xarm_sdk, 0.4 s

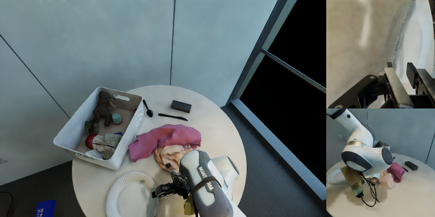R 275 -27 36, 19 74 -64, 16 62 77, 27. Camera 159 3 768, 56 -28 -78, -44 -90 0
arm.set_servo_cartesian([274.6, -26.7, 36.5, 129.9, 0.3, 165.6])
arm.set_gripper_position(257)

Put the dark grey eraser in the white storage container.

arm.set_servo_cartesian([267.9, -48.1, 51.7, 129.9, 0.0, 165.4])
arm.set_gripper_position(262)
